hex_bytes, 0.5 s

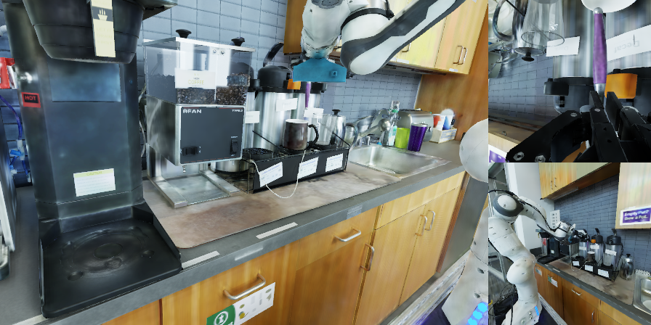R 208 -22 929, 14 45 88, -99 3 14, 12. Camera 345, 2 29 96, 100 -6 0

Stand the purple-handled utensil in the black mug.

8FA8059368047F27FCFF1
